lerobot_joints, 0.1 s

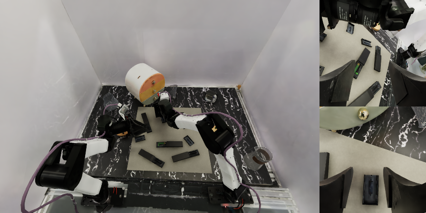R joints 38 126 82 16 19 11, 490 15 68, 85 26 -45, 28 -96 -1, 56. L joints -7 89 29 58 63 -38, 295 106 176, 34 -94 -2, -72 -28 64, 60. Camera -81 8 817, 62 2 -78, -1 -100 -3
{"right_j1.pos": 38.1, "right_j2.pos": 126.5, "right_j3.pos": 81.5, "right_j4.pos": 16.0, "right_j5.pos": 18.8, "right_j6.pos": 11.0, "right_grip.pos": 63, "left_j1.pos": -7.1, "left_j2.pos": 89.0, "left_j3.pos": 28.5, "left_j4.pos": 57.7, "left_j5.pos": 63.2, "left_j6.pos": -37.7, "left_grip.pos": 68}

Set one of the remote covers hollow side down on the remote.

{"right_j1.pos": 38.8, "right_j2.pos": 128.5, "right_j3.pos": 81.2, "right_j4.pos": 17.1, "right_j5.pos": 22.1, "right_j6.pos": 12.7, "right_grip.pos": 63, "left_j1.pos": -6.0, "left_j2.pos": 88.5, "left_j3.pos": 26.0, "left_j4.pos": 63.0, "left_j5.pos": 59.5, "left_j6.pos": -45.6, "left_grip.pos": 68}
